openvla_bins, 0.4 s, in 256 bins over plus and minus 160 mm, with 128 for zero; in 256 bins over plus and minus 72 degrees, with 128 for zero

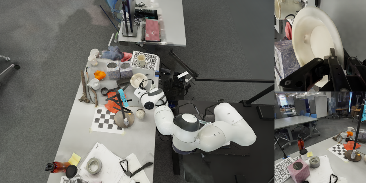R 30 -40 1325, -15 -40 90, 14 90 42, 13. Camera 1244, 0 -46 -89

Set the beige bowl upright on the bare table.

135 137 106 119 130 131 38
